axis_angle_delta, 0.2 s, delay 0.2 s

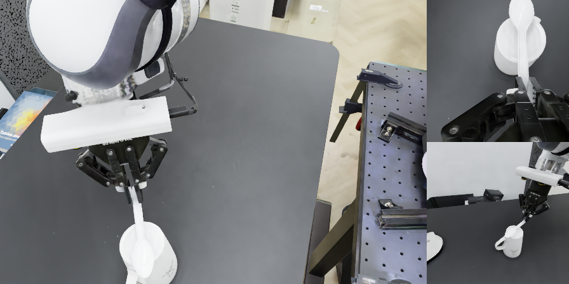R 553 248 161, -22 36 -91, 87 49 -1, 11. Camera 370 436 620, 16 -56 -81, -96 -28 0

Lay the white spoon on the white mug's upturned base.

position: -0.1 0.3 -1.3; rotation: 0.77 -0.29 0.57 1.0; gripper: 0.0
